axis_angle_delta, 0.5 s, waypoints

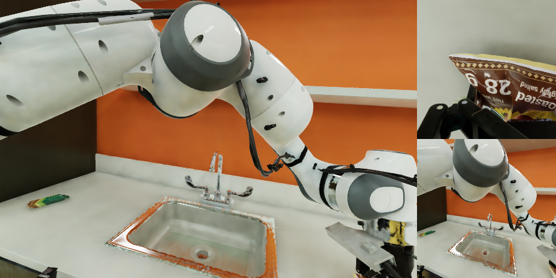R 386 -645 121, -9 -13 -99, 93 35 -13, 82. Camera -88 -352 521, 95 27 -14, 28 -96 7

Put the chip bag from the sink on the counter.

position: 0.2 0.0 0.0; rotation: 0.17 -0.14 0.98 0.3; gripper: 8.7
